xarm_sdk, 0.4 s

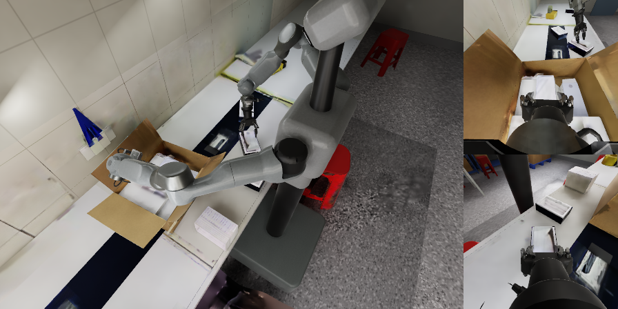R 339 -180 69, -39 40 -83, 72 69 -1, 72. L 586 306 150, 6 -60 -80, -99 -10 0, 82. Camera -89 692 1163, 33 -51 -79, -84 -54 0
right.set_servo_cartesian([338.7, -180.2, 69.1, -179.6, -33.8, 133.8])
right.set_gripper_position(684)
left.set_servo_cartesian([586.3, 306.0, 149.7, 179.9, -37.0, -84.0])
left.set_gripper_position(781)

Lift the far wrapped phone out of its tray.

right.set_servo_cartesian([339.4, -179.0, 77.3, -180.0, -34.0, 134.1])
right.set_gripper_position(548)
left.set_servo_cartesian([586.2, 306.0, 149.4, 179.8, -36.9, -84.0])
left.set_gripper_position(793)
